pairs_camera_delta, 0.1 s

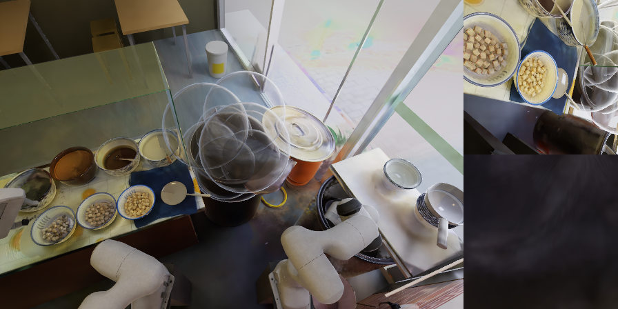R 621 475 1574, -12 24 96, -1 97 -24, 43. L -696 202 827, 57 14 81, 57 -77 -27, 76. Camera 1219, 1 -56 -83

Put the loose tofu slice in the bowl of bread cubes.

R: position x=-1 y=+0 z=+1 rotation rx=+0.5 ry=-0.1 rz=+0.2 grip=+2 | L: position x=+0 y=+0 z=+0 rotation rx=+0.1 ry=+0.0 rz=-0.1 grip=+2
